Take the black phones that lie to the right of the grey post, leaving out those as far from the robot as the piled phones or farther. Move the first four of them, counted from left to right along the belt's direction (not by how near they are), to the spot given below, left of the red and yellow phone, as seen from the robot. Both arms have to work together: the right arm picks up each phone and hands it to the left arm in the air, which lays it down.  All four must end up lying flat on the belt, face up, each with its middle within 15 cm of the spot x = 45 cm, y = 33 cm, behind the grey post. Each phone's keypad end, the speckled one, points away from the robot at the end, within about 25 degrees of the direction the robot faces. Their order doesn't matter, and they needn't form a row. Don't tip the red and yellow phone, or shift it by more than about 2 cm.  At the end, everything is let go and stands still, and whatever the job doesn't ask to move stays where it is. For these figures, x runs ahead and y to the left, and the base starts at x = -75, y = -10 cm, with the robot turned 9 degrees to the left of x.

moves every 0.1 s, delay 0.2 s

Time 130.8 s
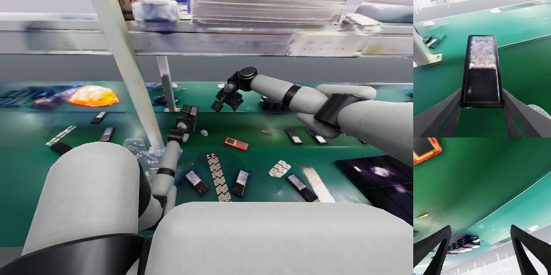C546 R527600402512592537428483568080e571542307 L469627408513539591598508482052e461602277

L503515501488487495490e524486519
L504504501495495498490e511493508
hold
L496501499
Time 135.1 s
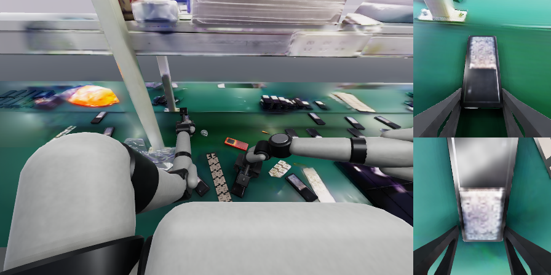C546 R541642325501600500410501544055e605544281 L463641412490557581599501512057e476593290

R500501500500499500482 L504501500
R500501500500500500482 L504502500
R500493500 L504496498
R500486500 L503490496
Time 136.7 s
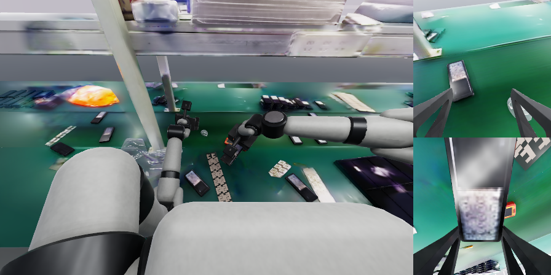C546 R535618350507596527423488563052e601539286 L474618400519543588597504477080e465605272

R496497516 L502500498
R495497521501502499490 L502499499
R495497521 L502499499
R495499513
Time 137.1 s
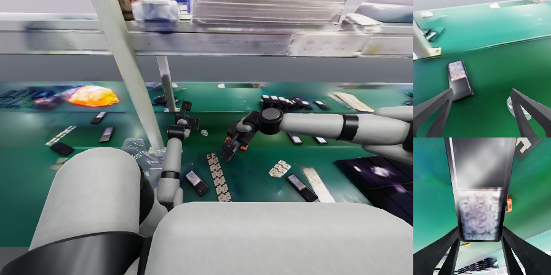C546 R534616358508595529424487564052e599540289 L474619399519544588597503477080e465606272

R497499510
R498498511500501499490
R497498516
R494498521501501500490
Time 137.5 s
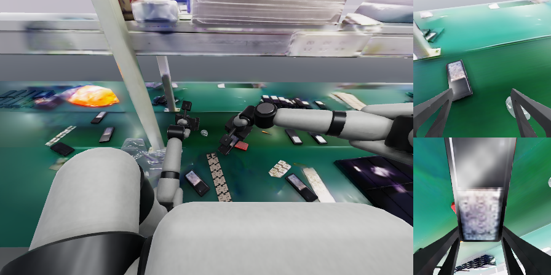C546 R533616363508595530424486564052e596542292 L475618399520543588597503477080e465606272

R494497524
R493498523501501499490
R493498523
R492497523501501499490
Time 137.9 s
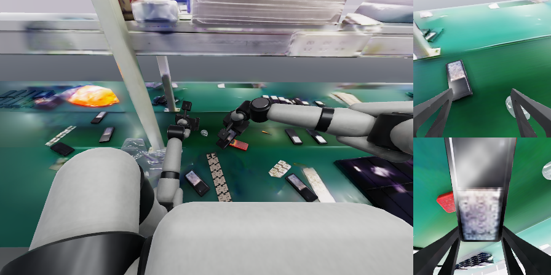C546 R531615372509594532426485565052e591544295 L475618399520543588597503477080e465606272

R494497518
R495498513
R497499511500501500490
R498499512
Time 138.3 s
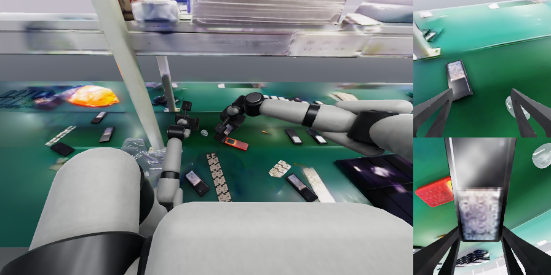C546 R529614380510594533426484566052e586546299 L475618399520543588597503477080e465606272

R497499511
R496498511501500499490
R496498512 L501499499501501500500
R496498512 L503499497501503500500
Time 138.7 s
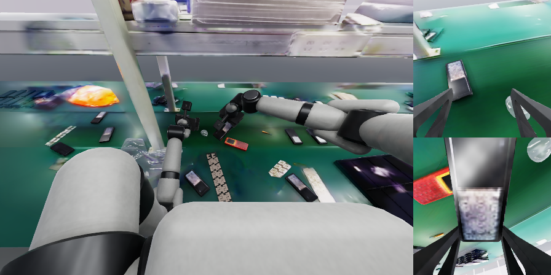C546 R528614386510593534427484567052e582547302 L475618399520543588597503477080e465606271

R496496518501501500490 L510500490504507501500
R494496522501502500490 L516499484506511501500
R493497519 L514502484505510501500
R492497514501500500490 L508502488503507501500
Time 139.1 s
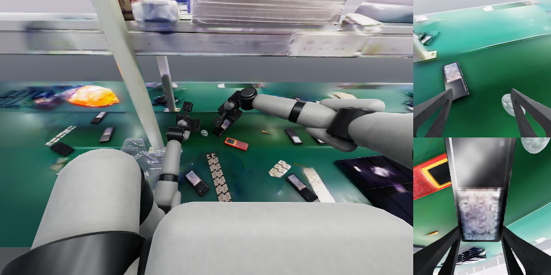C546 R527614391512593534428484567052e578547304 L478618397526541588595505470080e463606269

R493497512 L508499491503507501500
R495496513 L510497492504507500500
R496496513501500500490 L509499492504506501500
R495496513502501500490 L509500491504507501500
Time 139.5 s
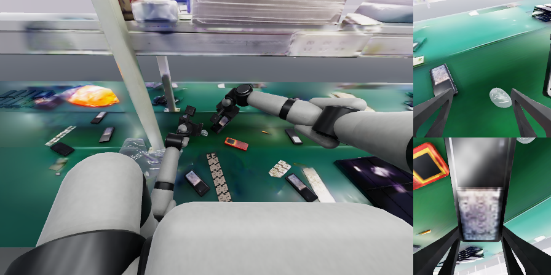C546 R526614397512593535428484568052e572548306 L482618392535537586591507460080e459608263

R495496510 L509499491504507500500
R495496507 L507499491503506500500
R497496504 L508499491503506501500
R499496503 L509498491504507501500
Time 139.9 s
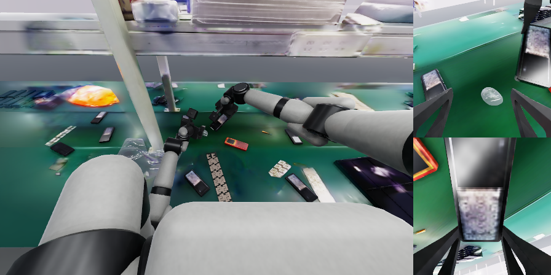C546 R525614401513593536429483569052e567548308 L486618388543534584587509452080e457608260

R499496502 L509498491504507500500
R500496502 L509500490503506500500
R500496502 L509499490504506501500
R499496502 L510499490504507501500
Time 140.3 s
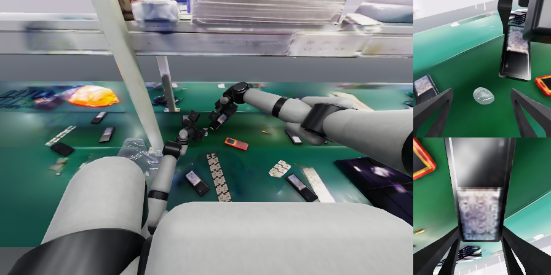C546 R524614402513593536429483569052e566548308 L490618384551530581582512444080e454609257

R500497501 L508499491504507501500
L508499491503507500500
L509499491503507500500
L509499491504506500500
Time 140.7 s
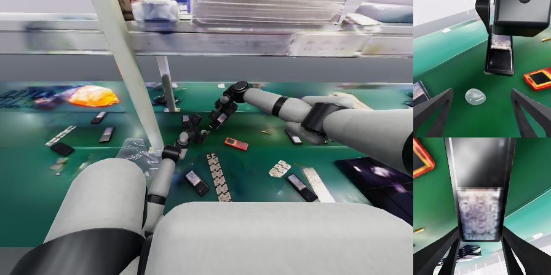C546 R524613402513592536429483569052e566548308 L493618381557528577577515438080e452609255

R498500498 L509499495503505501500
R496500496 L509500498502503501500
R493499493 L508499505
R493500490 L507500509
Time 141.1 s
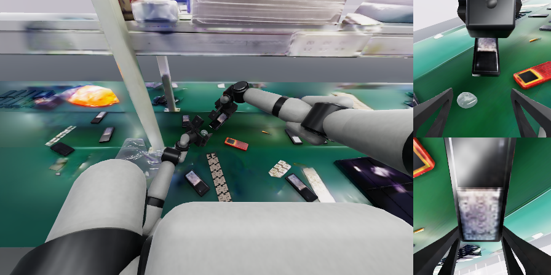C546 R524613402512592536429482568052e566548308 L497618377563525573572517433080e451608254

R494501490 L505500511
R497502492 L504496510
R498503493 L503497509
R498503493 L503498508
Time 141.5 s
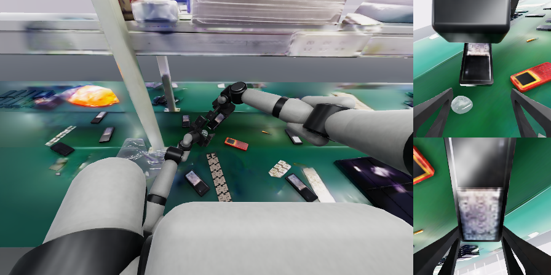C546 R520612400511592538429481568052e567548308 L500619379564526572570517431080e452608256

R498503493 L503498507
R499502494 L502498507
R499502494 L501498507
R498502493 L502498507
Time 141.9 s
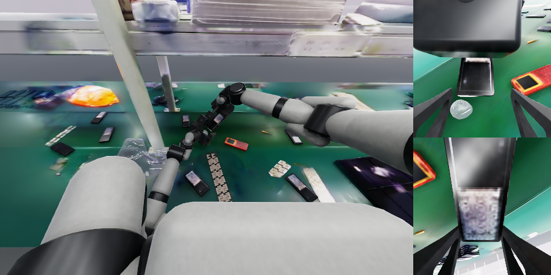C546 R519611399512592538429481568052e568548308 L502619380564525572570517431080e453608257

R499503494 L501498505
R501503496 L500498504
R502503497 L499499503
R502503497 L499499503
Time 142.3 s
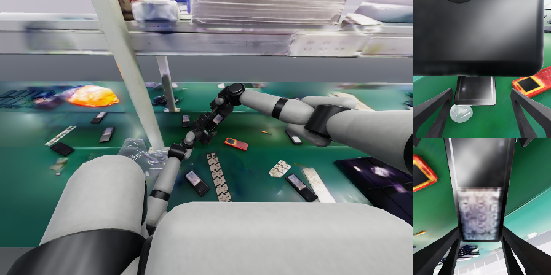C546 R518611398512592538429481568052e568548307 L503619382564525572570517431080e453608259

R502503497 L499499503
R502503497 L499498503
R501502498 L500498502
R500501499 L500499502
hold
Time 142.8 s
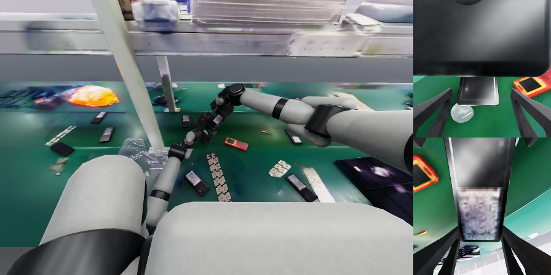C546 R518612397512592537429482568052e568548307 L503619382564525573571518432080e454608259

hold
hold
hold
L499499500500500500460
L500499500500500500460
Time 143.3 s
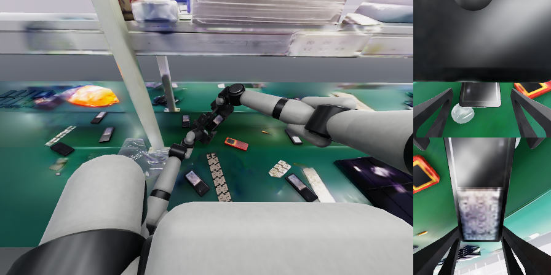C546 R519612397512592537429482568052e568548307 L503619382564525573571518432080e454608259

L500499500500500500467
L500500500500501499482
L500500500500501499482
L500499500500500500482
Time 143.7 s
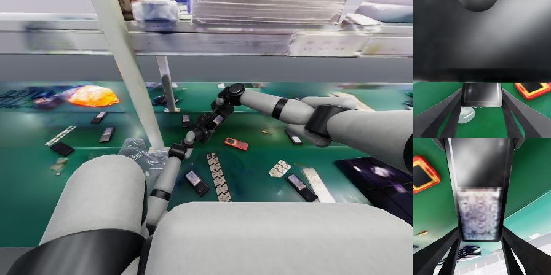C546 R519612397513592537429482568052e568548307 L503619382563525573571519432052e454608259

L501500499
hold
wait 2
R500500500500500500530
R500500500500500500530
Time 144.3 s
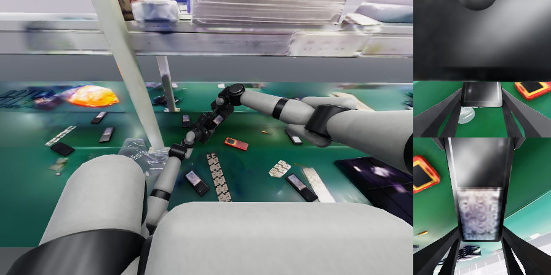C546 R519612397513592537429482569052e568548307 L503619383563525573571519432052e454608259

R500500500500500500524
R500500500500500500505
hold
hold
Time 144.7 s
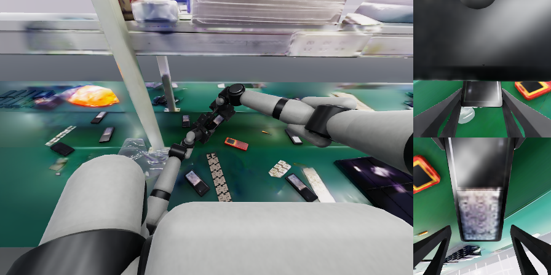C546 R519612397513592537429482569080e568548307 L503619382563525573571519432052e454608259

hold
R505495504
R511490508
R519483513
R524476518
R522472514
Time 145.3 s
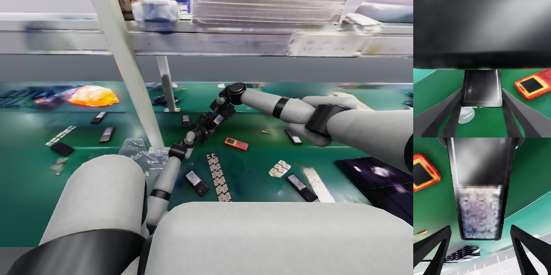C546 R520611398512592536428483568080e569547307 L503619383563525573571519432052e454608259

R516472507
R509482502
R504491501
R501498499
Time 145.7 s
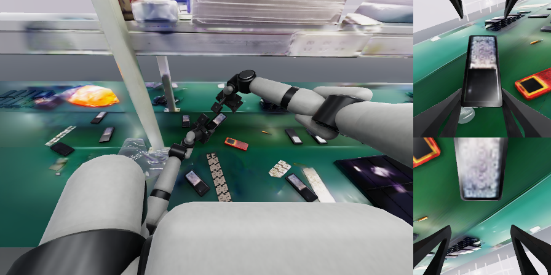C546 R527601403512592537429482568080e570543308 L503619383563525573571519432052e454608259

hold
hold
hold
L492501507499497500490e501499504
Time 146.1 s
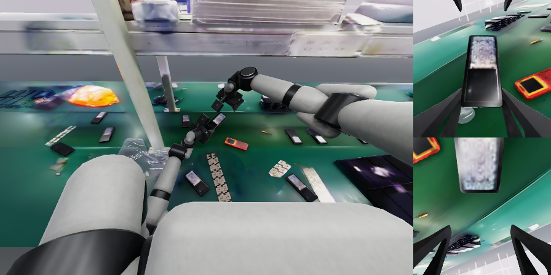C546 R527599403512592537429482568080e570542307 L503619383563525573571519432052e454608259

L471506526497488500490e503497513
L442511548494475500490e507493526
L417514560490465500490e509488537
L410513556488462499490e512484543
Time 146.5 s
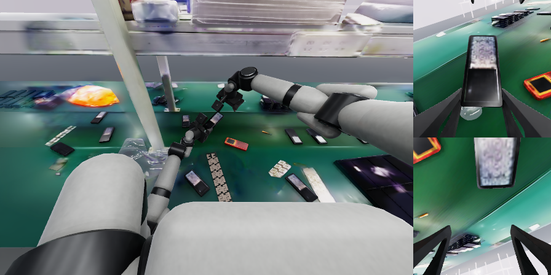C546 R528599403513592537429482568080e571542307 L495621388555528579578517440052e455607263

L413513545487461497490e514480545
L426514530486464497490e515478543
L446515516485470496490e515478537
L466511507488478496490e512480529
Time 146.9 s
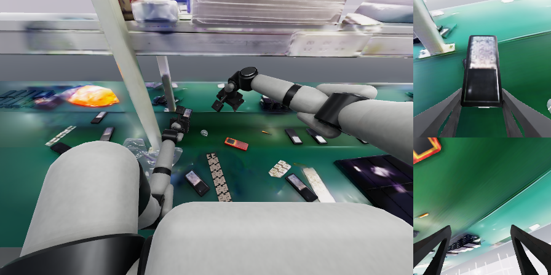C546 R528599403513592537429482568080e571542307 L459629407508544590599510487052e459601277

L484506503492487497490e508487518
L496503502497495498490e504494508
hold
hold
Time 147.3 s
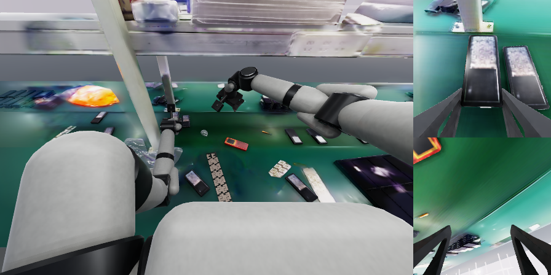C546 R528599403513592537429482568080e571542307 L446634410487557581599506512052e462595287

hold
hold
hold
hold
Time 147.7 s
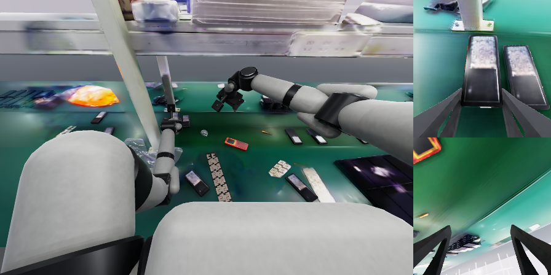C546 R528599403513592537429482568080e571542307 L446634410487557581599506513052e463594288

hold
R502500501501499499500e502500499
R508501503504496498500e507500498
R518502506507492496500e514500495
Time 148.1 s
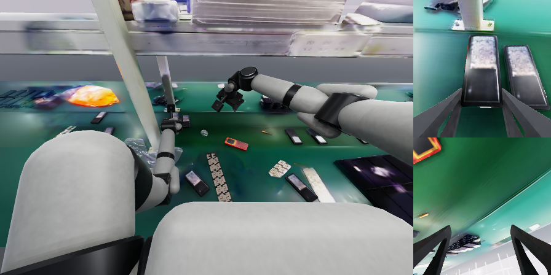C546 R528599403513592537429482568080e571542307 L446634410486557581599505513052e463594288

R528505508510489493500e520500492
R536508505510486491500e526500489
R538511499510482490500e530499485
R542514492508478489500e534497481
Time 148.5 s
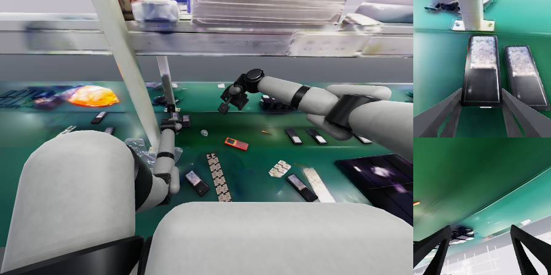C546 R535600405513587547420482557080e577541305 L446634410486557581599505513052e463594288

R545520482505476488500e536496477
R547526470501475488500e536494474
R547531456496473489500e536492470
R548534444492474490500e534489467
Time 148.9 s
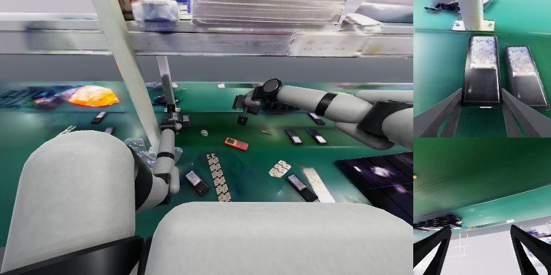C546 R550605400509580559404491526080e590540297 L446634410486557581599505513052e463594288

R551535433488476491500e532487465
R551535423483478492500e528486464
R552531416480481493500e524485464
R550525413479484494500e520483465
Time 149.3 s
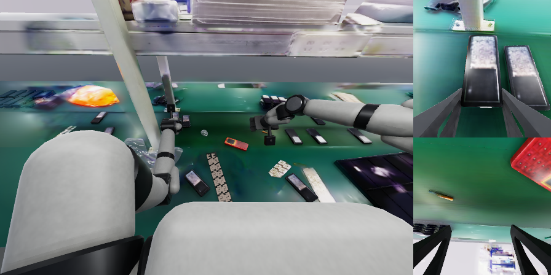C546 R568619376500587549401506489080e603536285 L446634410486557581599505513052e463594288

R546519414479487496500e516483467
R540512419479491497500e513485470
R534505429481494498500e509486474
R526502441485496499500e506488478
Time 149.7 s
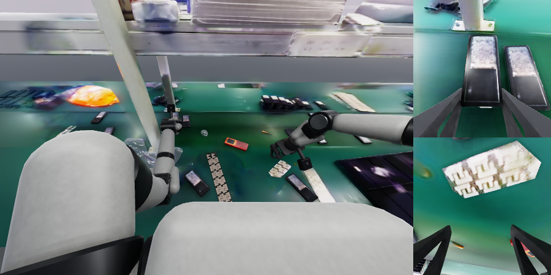C546 R586629342499598521406507466080e610529272 L446634410486557581599505513052e463594288

R519500455489497499500e504491484
R511499473493498499500e502495490
R503500489497499500500e501499497
R499501497
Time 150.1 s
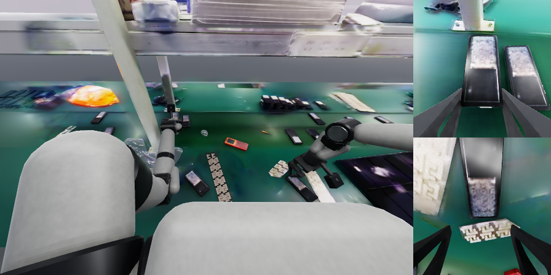C546 R597629319502600501408502460080e613525263 L446634410486557581599505513052e463594288

R498501499
hold
hold
R498504501500500501493 L499502501
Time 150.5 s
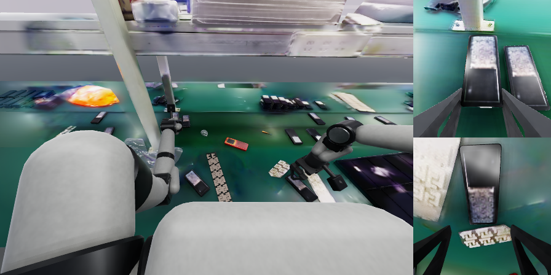C546 R596629318501600500409501459080e613525263 L446634410486557581599505513052e463594288

R498507502500499500493 L499504501
R498512503500498500495 L499507502
R497514505 L500508503
R497515505499498501500 L500508504
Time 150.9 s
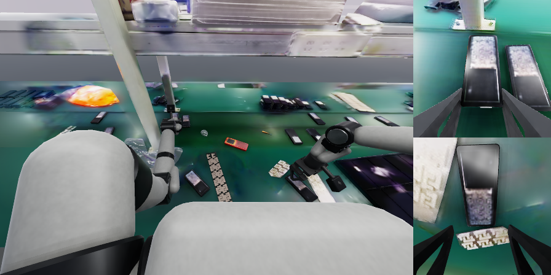C546 R596631318501600500409501458073e613526263 L445635410486557581599505513052e463594289

R497515505 L500508504
R497513505501498500500 L500506504e508496506
R498512503 L500505503e508497505
R500510502 L503502502
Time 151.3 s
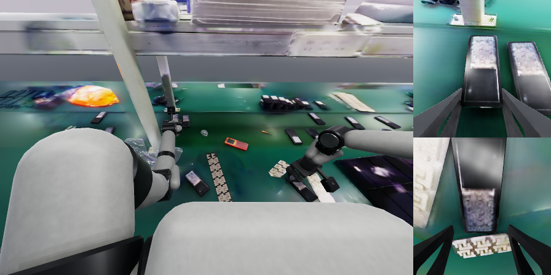C546 R594637319500600499410500456073e613530267 L444639411486557581599505514052e464592290

R501510502 L503500501
R501508502
R501507502
R501504502500500500460 L501500501499501501514
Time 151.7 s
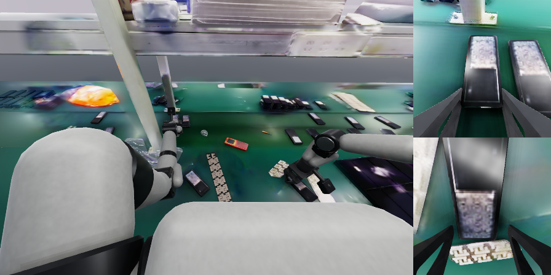C546 R594640319500600499411499455073e612532268 L445640412486557581599504514052e465592291

R501502502500500500460 L501500501499501501512
R501500503501500500474 L501499500500500501510
R501500502501500500482
R501500502500500500482
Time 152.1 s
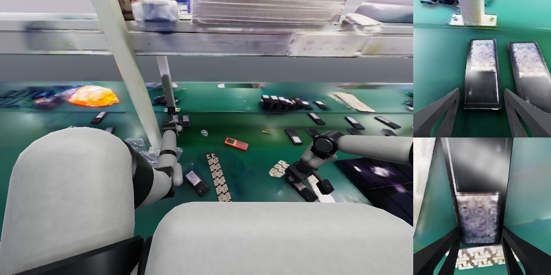C546 R594642319500600499411500455052e612533268 L445639412486557581599505514062e465591292

R500500502500500500482
R501492502 L500496497
R500485501 L501491495
R496473505501504500490 L508482489501503500500
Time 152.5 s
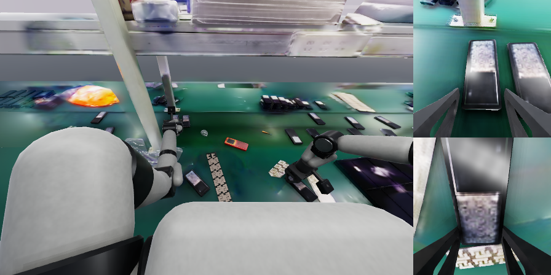C546 R595642320500600499411500455052e612533268 L445639412486557581599505514062e465592291

R490465510502507501490 L513477484502506500500
R484464522505512500490 L522477480504512500519
R479468529506516500490 L528481477505516500519
R474471529506517501490 L533483475505517500511
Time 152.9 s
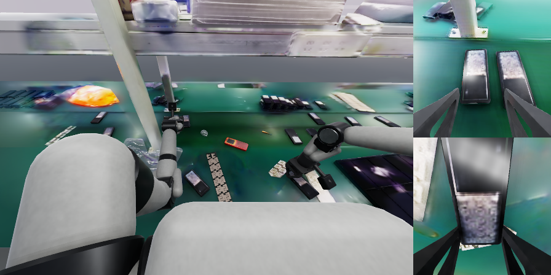C546 R592632322499600501407499462052e612529267 L450629409491553584600505508066e464597285

R472473529506516502490 L532482476505517500500
R480478525505512501490 L525486482504514500500
R486484519504509500490 L517491487503510501500
R493492511502506500490 L510498492501505500500e498504491
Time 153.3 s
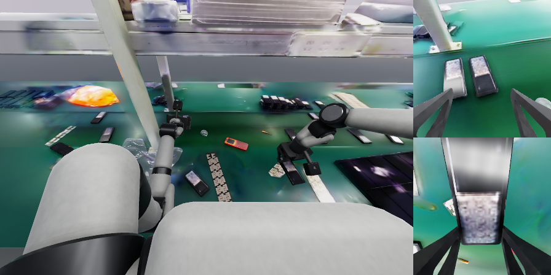C546 R580620334497600510401499486052e611525268 L463619400512545589598506483080e459603273

R495496506 L507500495501503499500e501503495
R495499507500503500490 L504501497501502500500
R493499509501504500490 L505500497501503500500
R487497515502505500490 L508499496502504500500
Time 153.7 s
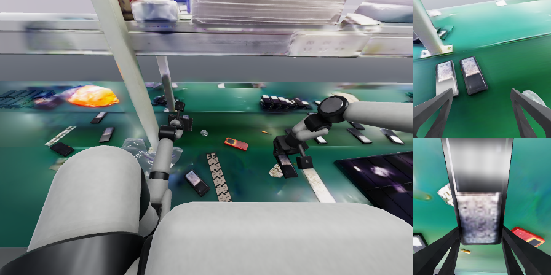C546 R578619337498599511400499491052e610524270 L466619398516544588597506479080e457605270

R485497518503507500490 L510499494502505500500
R482496521503507501490 L511501493502506500500
R482497520502507501490 L511501493502506501500
R483497520503507500490 L511501493502505501500
